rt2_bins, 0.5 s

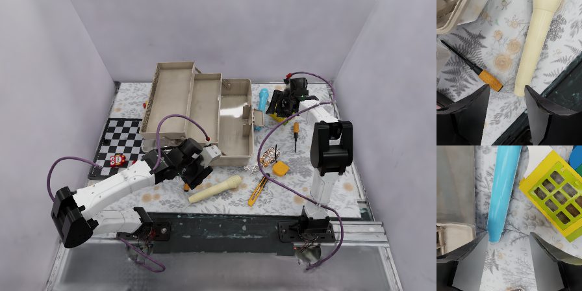R 500 -220 87, 61 31 -73, 2 -93 -38, 52. L 168 100 128, 33 -40 -85, -81 -59 -3, 46. Camera -190 -3 947, 52 3 -86, 1 -100 -2

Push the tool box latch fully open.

0 132 132 124 127 140 113 113 116 123 109 129 132 111 126
